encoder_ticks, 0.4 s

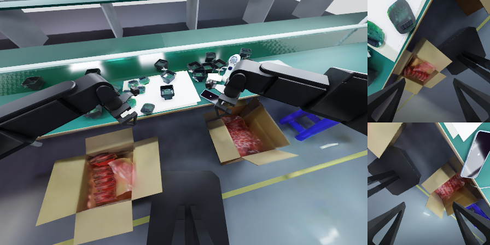R joints -63 40 78 -103 -69 -1 88, 515 -155 174, 0 1 -100, 86 -50 0, 99. L joints 45 -59 -60 112 66 8 -88, 464 280 167, 0 0 -100, -64 -77 0, 99. Torso joints 40. Base. Camera 220 28 551, 49 0 -87, 0 -100 0
1330,2503,2938,875,1264,2031,3053,99,2558,1379,1366,3325,2802,2134,1041,99,40,0,0,2048

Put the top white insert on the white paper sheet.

1330,2503,2938,875,1264,2031,3053,99,2558,1379,1366,3325,2802,2134,1041,100,40,20,1,2048
